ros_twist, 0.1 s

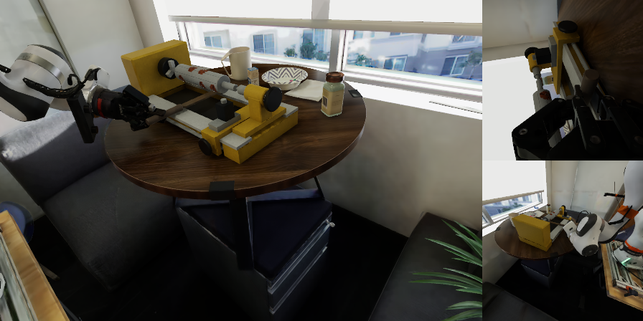R 510 15 62, 51 -82 -25, -3 28 -96, 20. Camera 218 -588 370, 54 59 -60, 67 -73 -11

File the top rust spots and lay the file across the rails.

twist: {linear: {x: -0.147, y: 0.002, z: 0.000}, angular: {x: 0.01, y: 0.03, z: 0.02}}
gripper: {position: 0.000}
